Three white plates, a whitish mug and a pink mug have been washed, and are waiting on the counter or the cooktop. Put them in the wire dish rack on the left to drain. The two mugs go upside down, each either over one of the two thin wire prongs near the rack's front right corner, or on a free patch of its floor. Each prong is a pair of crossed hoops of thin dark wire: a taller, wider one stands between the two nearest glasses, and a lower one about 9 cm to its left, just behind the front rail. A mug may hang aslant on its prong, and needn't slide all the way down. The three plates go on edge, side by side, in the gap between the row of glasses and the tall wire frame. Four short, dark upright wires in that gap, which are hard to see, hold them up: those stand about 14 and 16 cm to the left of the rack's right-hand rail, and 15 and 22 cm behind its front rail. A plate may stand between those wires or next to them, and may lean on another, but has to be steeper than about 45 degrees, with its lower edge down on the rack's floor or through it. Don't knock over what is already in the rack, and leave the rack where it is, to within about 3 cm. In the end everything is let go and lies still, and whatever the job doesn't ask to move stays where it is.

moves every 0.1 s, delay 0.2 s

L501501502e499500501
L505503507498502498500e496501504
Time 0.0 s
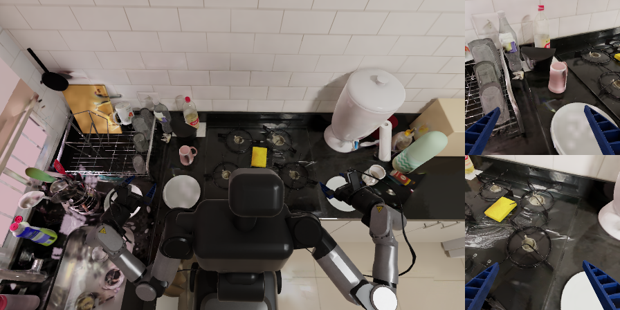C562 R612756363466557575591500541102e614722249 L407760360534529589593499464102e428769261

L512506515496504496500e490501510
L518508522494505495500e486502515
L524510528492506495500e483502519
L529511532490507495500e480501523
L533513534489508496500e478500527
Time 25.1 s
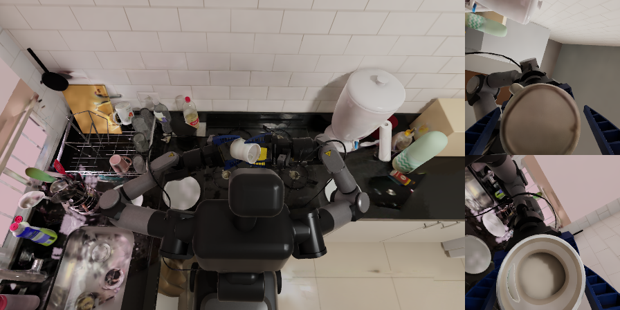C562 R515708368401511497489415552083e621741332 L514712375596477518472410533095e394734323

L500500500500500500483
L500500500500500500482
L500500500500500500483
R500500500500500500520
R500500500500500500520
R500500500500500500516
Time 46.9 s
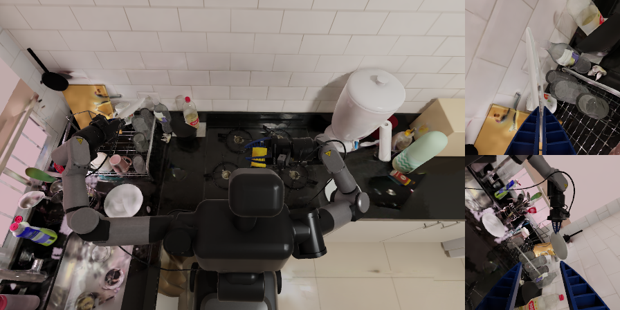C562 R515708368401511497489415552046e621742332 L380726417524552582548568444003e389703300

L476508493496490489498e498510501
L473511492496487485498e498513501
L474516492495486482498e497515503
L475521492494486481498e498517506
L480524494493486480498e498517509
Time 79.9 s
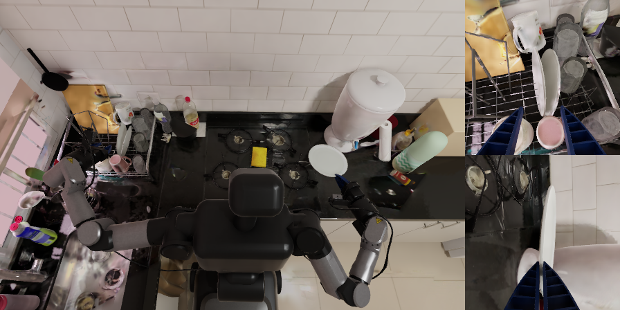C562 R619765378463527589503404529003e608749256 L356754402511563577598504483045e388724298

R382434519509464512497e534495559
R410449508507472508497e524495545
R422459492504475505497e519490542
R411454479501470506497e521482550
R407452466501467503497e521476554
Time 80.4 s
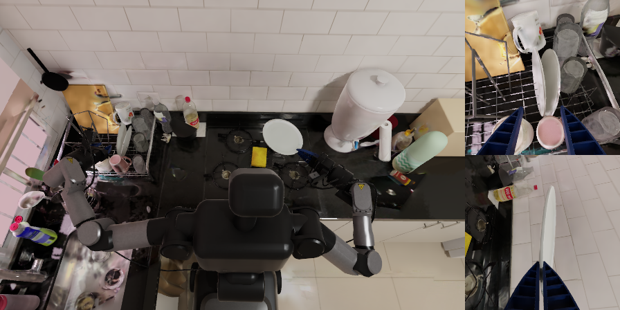C562 R572738390422505562508402517003e624749280 L356754402511563577598504483045e388724298

R436470468500476500497e514478540
R463483479500486500497e507485523
R486494491499495500497e503494509
R497499499
hold
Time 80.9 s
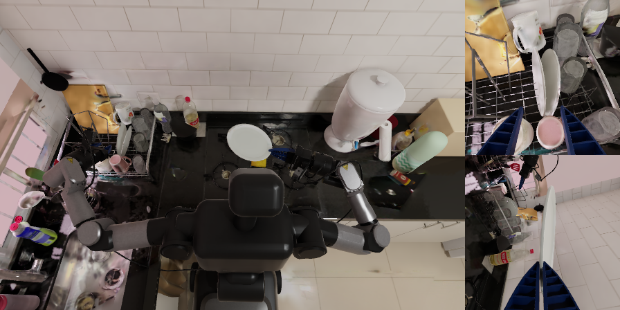C562 R540722378404501527505402520003e631740298 L356754402511563577598504483045e388724298

hold
hold
L505499503501502500500e500501501
L520494513503508502500e500503504
L542487525506515505500e500505509
L565478534509523508500e501506514
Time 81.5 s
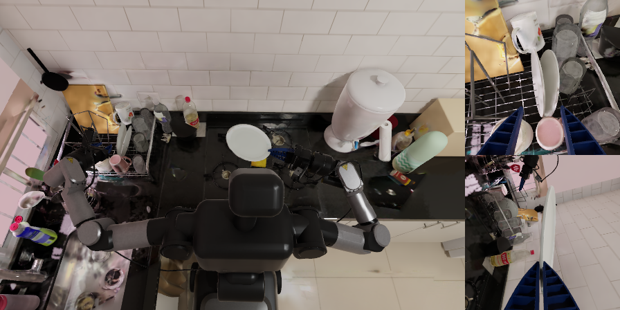C562 R539722378404501527505402521003e631740298 L358754403513562577598504480045e388724299

L584470538512529510500e501507519
L601462537516534512500e502506523
L616457528519537515500e503505526
L625453516521539516500e504503528
L631451501524542518500e506500531
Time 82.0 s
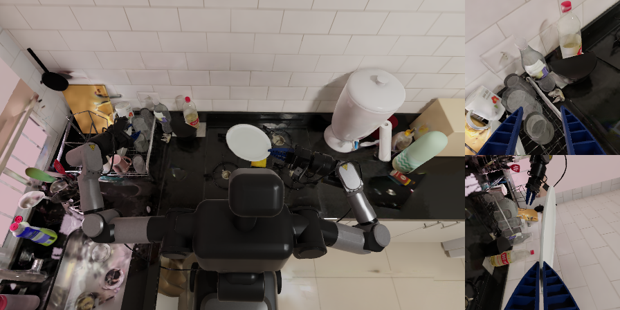C562 R539722378404501527505402521003e631740298 L398740418540551576575529441045e389727307

L631453484526542518500e507497532
L626458467527541518500e508495531
L615465454527539518500e509492530
L601473445526537517500e509490528
L586482441524534515500e509488525
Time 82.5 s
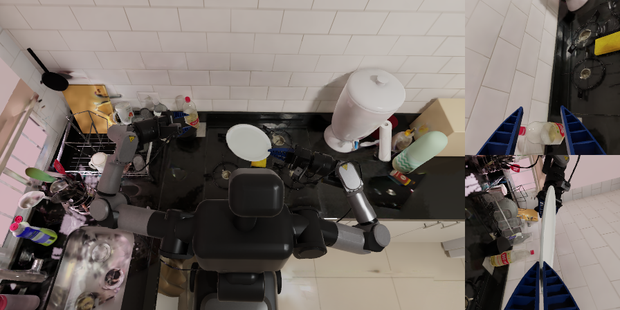C562 R539722378404501527505402521003e631740298 L462719410575541553507574433045e392726322

L569491443521529513500e509489521
L552497450518524511500e508490516
L536499461513518508500e506492512
L520500476508510504500e504495507
L508500490503504502500e501499503
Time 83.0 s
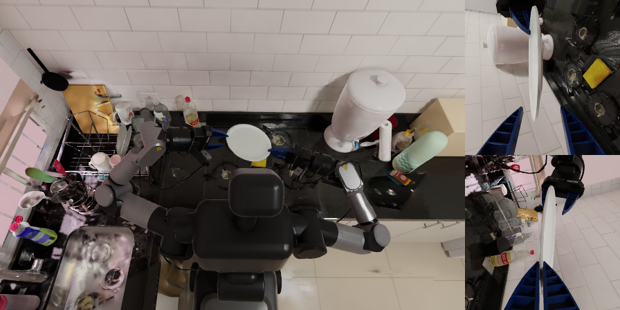C562 R539722378404501527505402521003e631740298 L498713383585545526461588473045e396721332

L503500498
L501499500
hold
hold
L501499500500500499460
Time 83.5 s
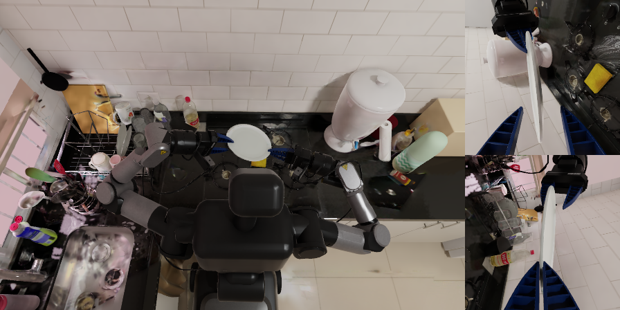C562 R539722378404501527505402521003e631740298 L501713379585547523457588480045e397719334

L501498500500500499460
L500498500501500500468
L500498500501500500488
hold
hold
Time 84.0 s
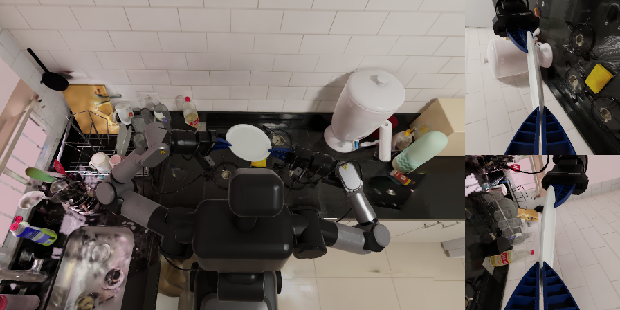C562 R539722378404501527505402521003e631740298 L501712379586546523458588480003e397719334

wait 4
R500500500500500500540
R500500500500500500540
R500500500500500500540
R500500500500500500540
R500500500500500500540
R500500500500500500540
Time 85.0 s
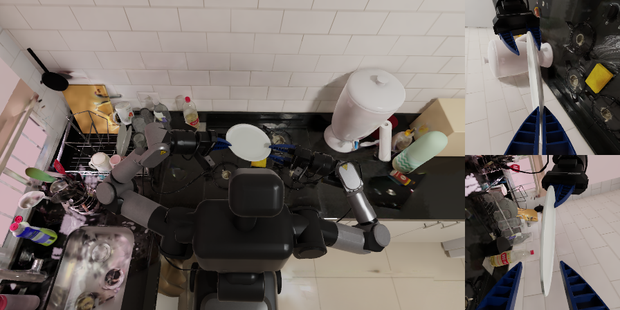C562 R539722378404501527505402521053e631740298 L501712379586546523458588480003e397719334

R500500500500500500524
R500500500500500500510
hold
hold
hold
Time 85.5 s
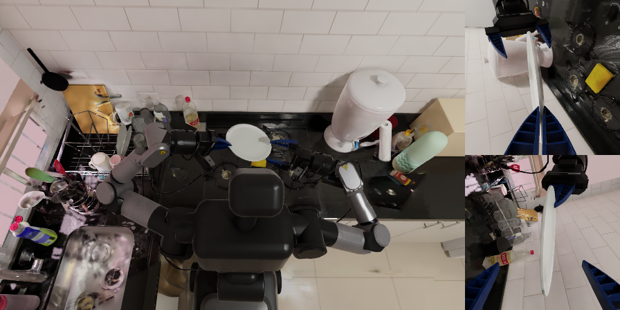C562 R539722378404501527505402521101e631740298 L501712379586546523458588480003e397719333

L496499505498498499498e499500499
L483497521494491496498e496501494
L464495542488482492498e493501486
L442496559484474489498e490500480
L420500569481467486498e488499474
L398506571480462485498e488496471
L379512565480459485498e489492470
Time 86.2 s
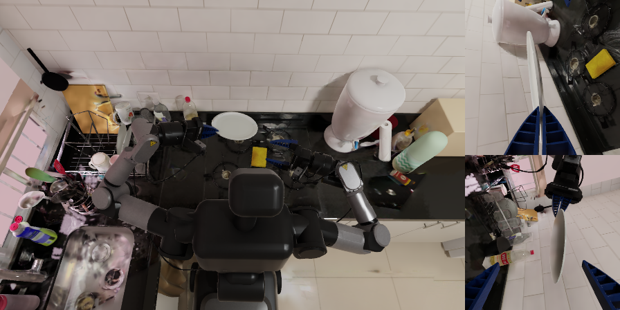C562 R539722378404501527505402521101e631740298 L484710398582541540478587455003e394719328

L366515553481457484498e491488471
L361517538483457485498e494485473
L362517521486459487498e496483478
L371513506489462489498e498482482
L386509496491467491498e500482487
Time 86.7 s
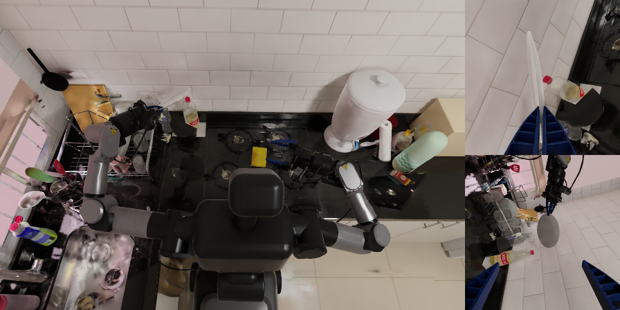C562 R539722378404501527505402521101e631740298 L420716426548542576543564437003e389714314

L408505490494473493498e501484492
L433502489496480495498e501489494
L461501492497488498498e501493497
L485501496499495499498e500497499
L498501498
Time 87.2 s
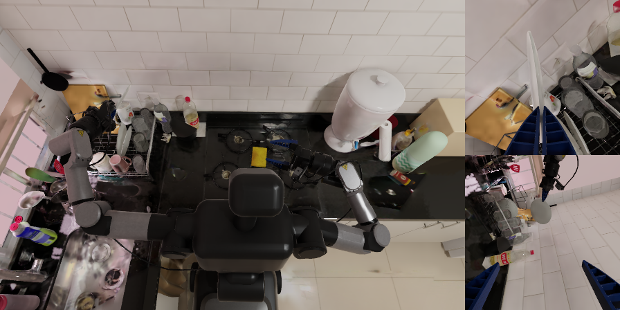C562 R539722378404501527505402521101e631740298 L373719425514548586577550460003e389707308

hold
hold
hold
hold
hold
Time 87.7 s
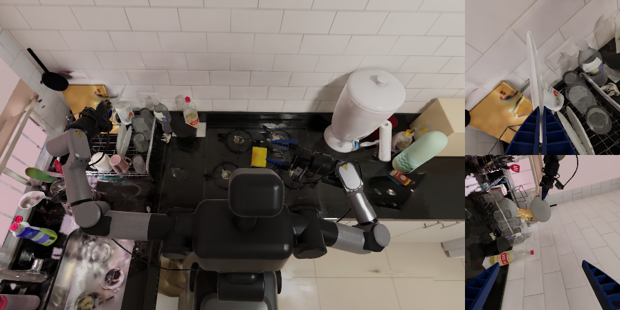C562 R539722378404501527505402521101e631740298 L370719424512549587578550462003e389707308

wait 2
L492509497498498496498e500502502
L476531490494491485498e499510505
L463558482488483473498e499520509
L466574478485480467498e499526513
L479569481486483470498e501523515
L491546488491490480498e502515512
L498518496496496492498e501506506
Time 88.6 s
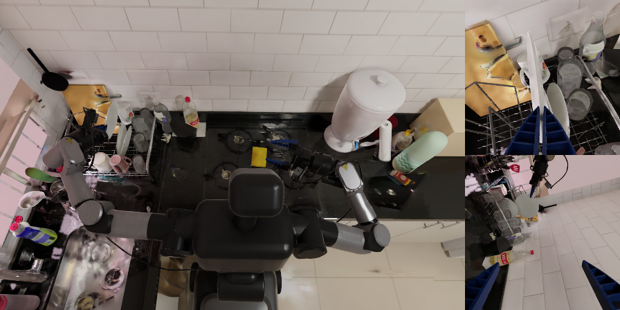C562 R539722378404501527505402521101e631740298 L358743417513559580597509477003e389714311

hold
hold
hold
hold
L501504500
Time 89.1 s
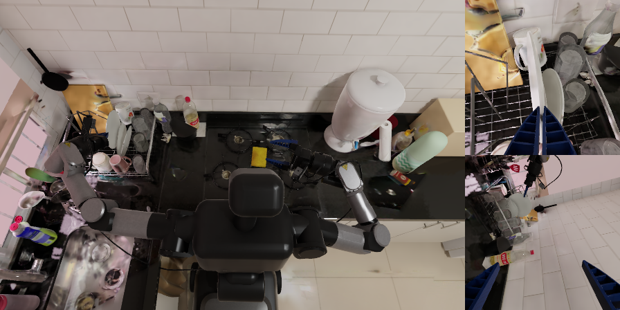C562 R539722378404501527505402521101e631740298 L356751415515562577599496483003e389717314

L500508499
L499510499
L499510499500500499498
L500509499
L500510499
L499510499
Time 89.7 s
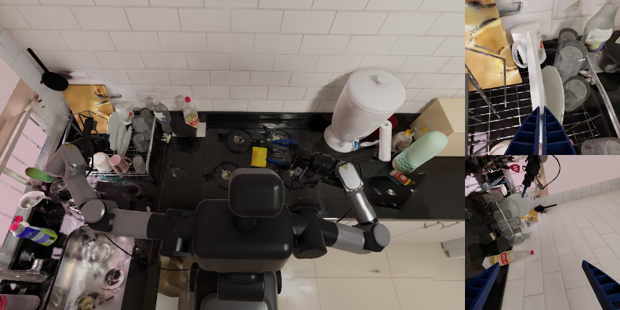C562 R539722378404501527505402521101e631740298 L356755415516562577598496483003e389719313

L499510499
L499510499500500499498
L500510500
L500509500
L499509499
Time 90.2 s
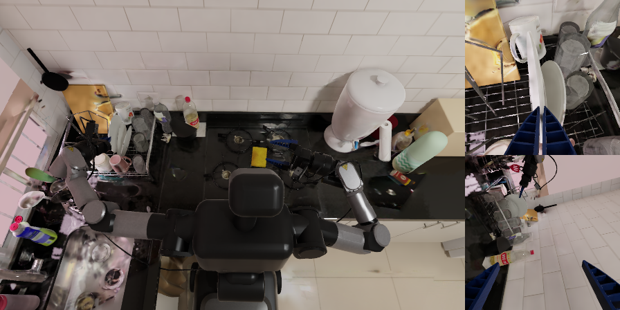C562 R539722378404501527505402521101e631740298 L356760414516562577598495483003e389722313

L498510499500499499498
L499511500
L499511500
L498511499
L498510499500500499498
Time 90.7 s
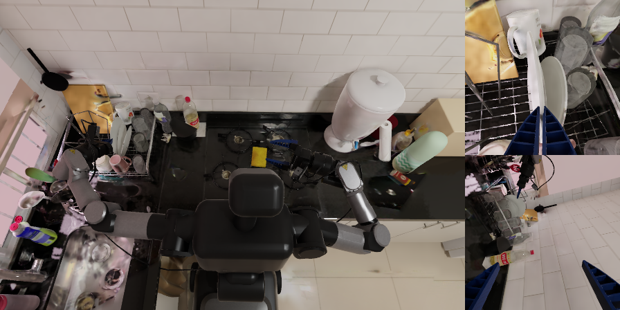C562 R539722378404501527505402521101e631740298 L356764414517562577598493483003e389724313

L499509500
L500508500
L500507500
L499507500
L499505500
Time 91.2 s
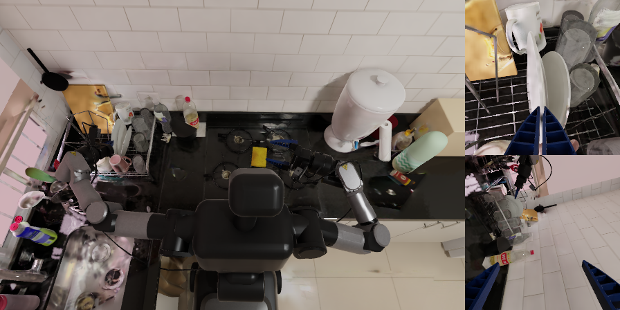C562 R539722378404501527505402521101e631740298 L356768414518561577598493483003e390726314

L500505499
L500505499
L500505500
L500505500
L500506500
